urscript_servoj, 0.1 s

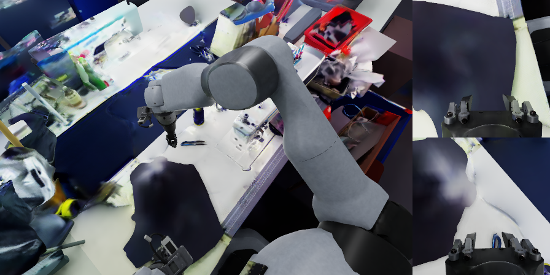R joints -122 -85 38 71 114 -34 -40, 568 -202 77, 0 0 -100, 76 -65 0, 49. L joints -77 -61 122 -140 -80 31 3, 266 102 108, 11 -15 -98, -98 15 -13, 56. Camera 204 14 852, 31 -36 -88, -76 -65 0
servoj([-2.1295, -1.4904, 0.6708, 1.2458, 1.9963, -0.6017, -0.6976]) # right
rq_move(117) # right
servoj([-1.3518, -1.0575, 2.1337, -2.4393, -1.3887, 0.5461, 0.0463]) # left
rq_move(95) # left

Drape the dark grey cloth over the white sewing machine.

servoj([-2.1599, -1.5453, 0.6944, 1.1850, 1.9540, -0.5881, -0.7413]) # right
rq_move(114) # right
servoj([-1.3155, -1.1596, 2.0776, -2.4391, -1.4211, 0.5703, 0.0578]) # left
rq_move(98) # left
